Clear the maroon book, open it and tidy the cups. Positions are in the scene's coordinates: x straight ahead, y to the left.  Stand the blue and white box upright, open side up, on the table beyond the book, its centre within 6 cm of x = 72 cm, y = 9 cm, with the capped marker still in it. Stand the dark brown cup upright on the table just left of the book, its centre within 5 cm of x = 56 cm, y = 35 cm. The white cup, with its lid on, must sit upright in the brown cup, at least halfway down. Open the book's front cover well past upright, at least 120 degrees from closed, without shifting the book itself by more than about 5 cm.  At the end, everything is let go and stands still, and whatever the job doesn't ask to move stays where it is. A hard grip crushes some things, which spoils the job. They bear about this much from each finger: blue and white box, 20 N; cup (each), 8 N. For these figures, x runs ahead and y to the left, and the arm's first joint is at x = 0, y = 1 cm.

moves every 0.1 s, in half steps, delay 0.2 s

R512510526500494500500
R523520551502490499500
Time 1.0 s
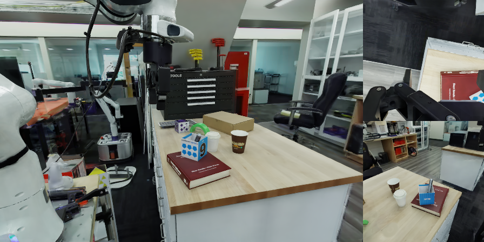C517 R480530369491599495464501593088e375443330

R535530575503484497500
R533524564502488499500
R538524570503488500460
R544522576504486499460
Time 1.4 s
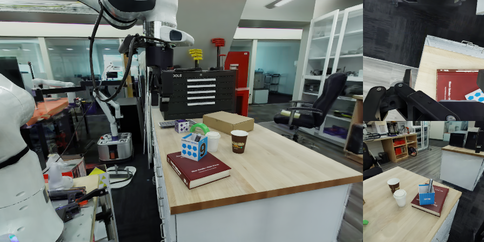C517 R481533375492600495460502591088e378442331

R548524588504484499461
R540518571506486500471
R541520573504486502482
R545520577506484500492
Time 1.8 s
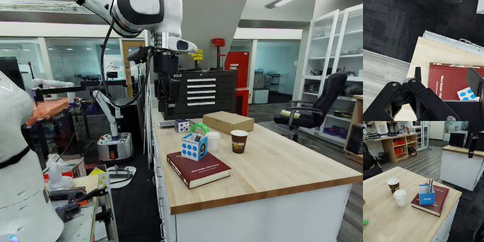C517 R486537384494600494454502589059e386440334

R550524589506482500500
R540518571506486500500
R541522576506486500500
R545522580506484500500
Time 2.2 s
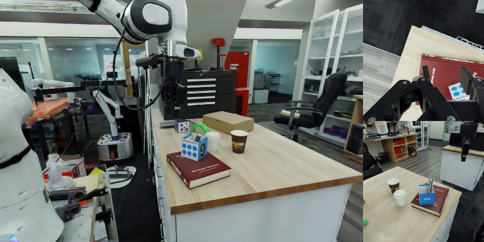C517 R490541393495600495448502585045e394439338

R548524590507482499500
R540518574506486500500
R541522576506484500500
R545524580504484499500
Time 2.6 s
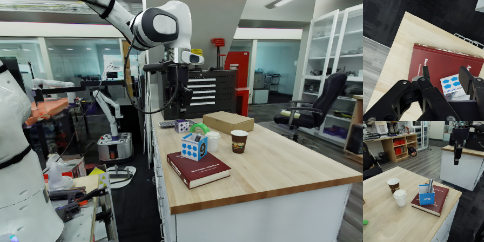C517 R495545403496600495442502581045e402439343

R550526589504482499500
R541520573504486499500
R544524573504484499500
R549526576503482497500
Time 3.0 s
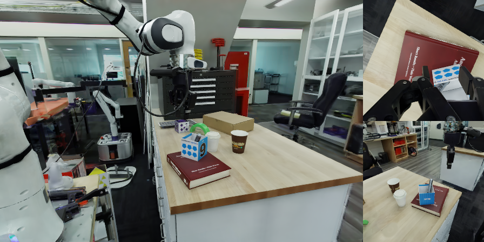C517 R499549413497600497436501577045e410440348

R551528585503480497500
R544522567502484499500
R546526569500484497500
R551530572502482496500
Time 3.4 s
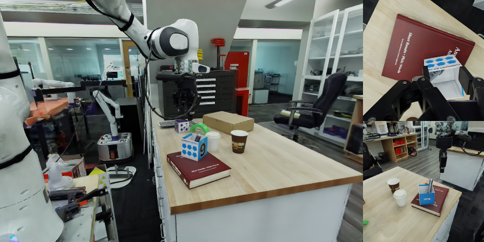C517 R503553423497600498431499573045e417443353

R552532576502480496500
R546528566502484496500
R541532554502486496500
R538532544502488496500
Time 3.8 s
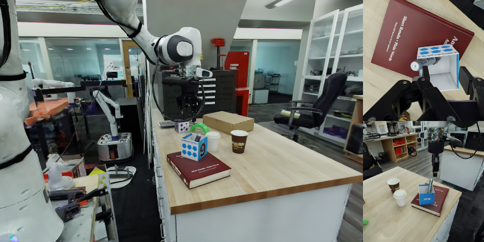C517 R507557432498600499426499568045e425446359

R532530538502488496500
R529526533502490496500
R526520530500490497500
R525514526500492497500
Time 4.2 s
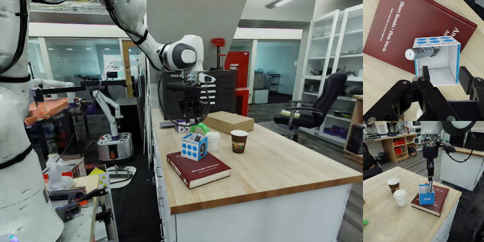C517 R510562438498600499423499564045e430449363

R524512525502492496500
R524512522502492496500
R524512522502492496500
R521510522500492497500
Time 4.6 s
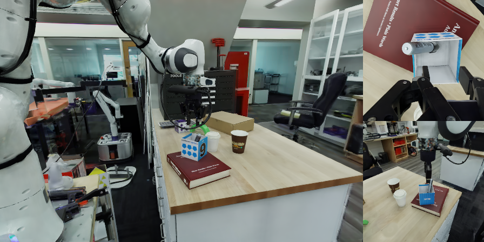C517 R511565440498600499422499563045e432451365

R520506517500494497500
R519502516500494497500
R516498513502496496500
R516498510502496496500
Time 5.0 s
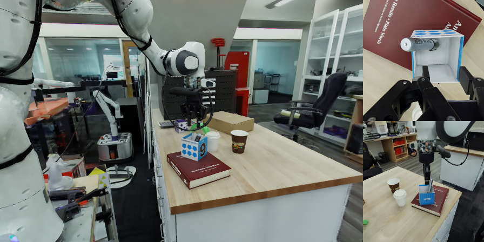C517 R512567442498600500421499561045e434452366

R515496508500496497500
R512496508
R512498508
R508500506
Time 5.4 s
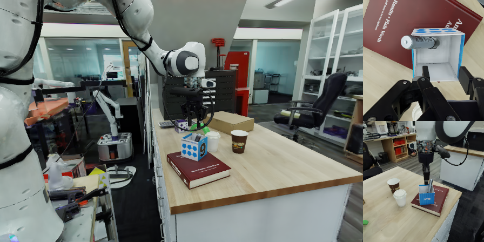C517 R513567442499600500421499561045e434453366

R504500502
hold
hold
hold
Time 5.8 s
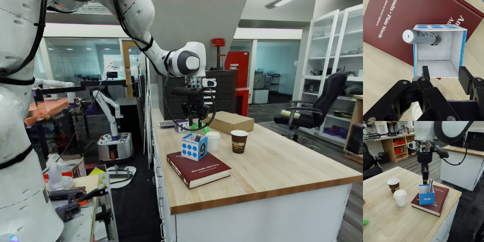C517 R514567443500600500420500560045e435453367

hold
R502528499
R503550500500498500500
R504566502
R504562502
R501554502
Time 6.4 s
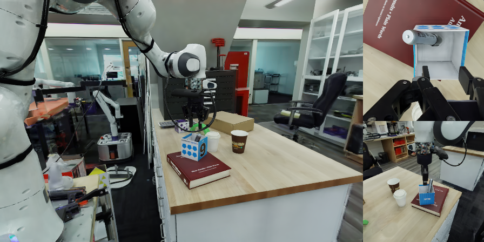C517 R514570443499600499420500559045e436454367

R500544500
R500534497
R500530497
R499526496
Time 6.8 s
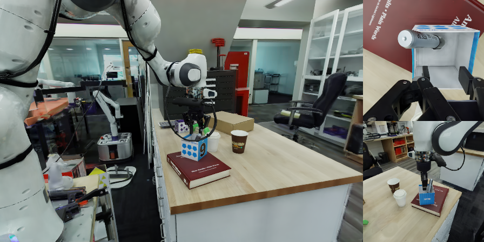C517 R515579444499600499419499559045e440457370

R499524496
R499522496
R498522494
R498520494
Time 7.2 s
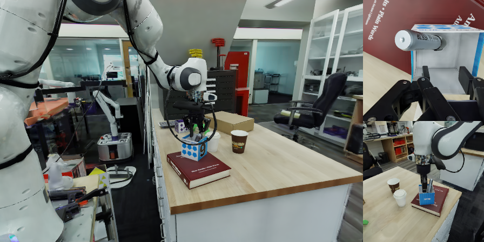C517 R515582444499600499419499559045e441459371

R498514494
R498510494
R498506494
R499504493
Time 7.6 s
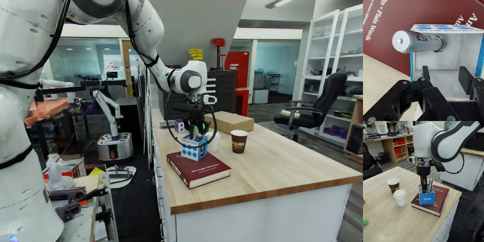C517 R515585444498600500419499558045e442460371

R499502493
R498502494
R496502493
R496502493
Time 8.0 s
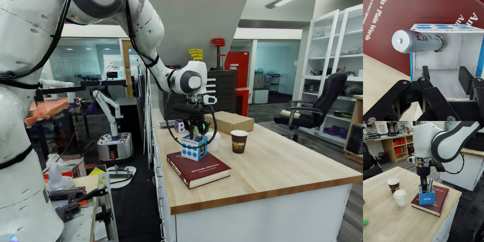C517 R515585445499600500419499558045e442460371

R496498493
R496496495
R497494497
R496492498
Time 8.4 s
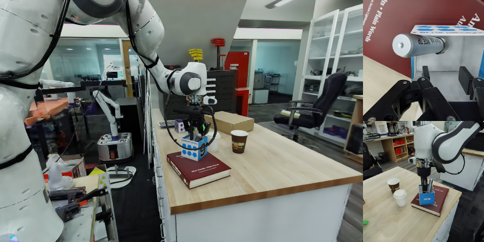C517 R515586444499600500419499559045e442460371

R497492500
R497494500
hold
hold
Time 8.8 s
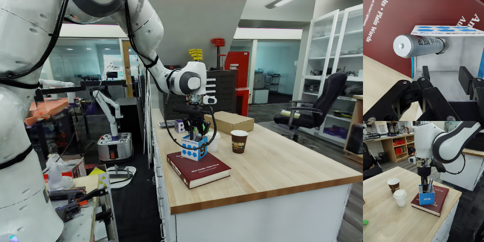C517 R515585444500600500419500559045e442459371

hold
hold
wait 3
R500502500500500500515
R500502500500500500515
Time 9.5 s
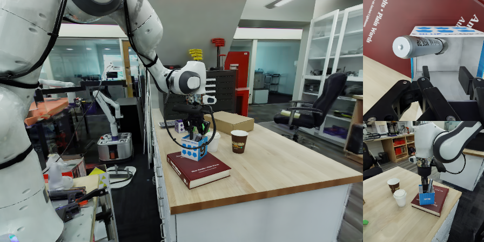C517 R514585444500600500419500559045e441459371

R500502500500500500512
hold
hold
hold
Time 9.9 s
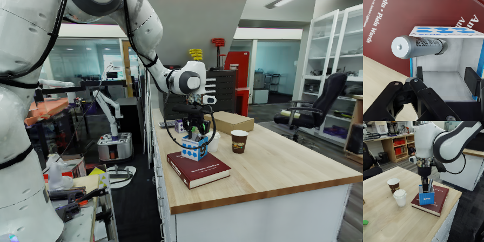C517 R514585443500600500419500559060e441459371

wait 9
R500490500
R500478500
R500454500
R500432500
R499436498
R496450498
R494468500
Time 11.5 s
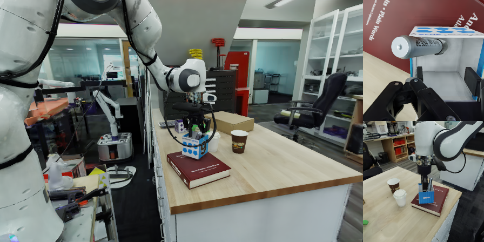C517 R515582444501600500419501559060e440458370

R493482498
R492488499
R492488499
R496488501
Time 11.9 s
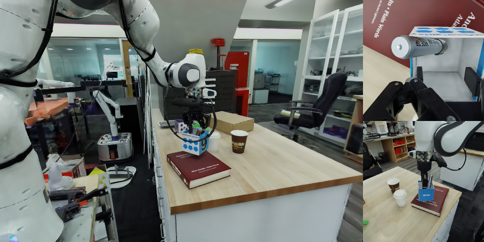C517 R515578443502600500419501559060e439456369

R497488503
R498490504
R500494506
R498500504
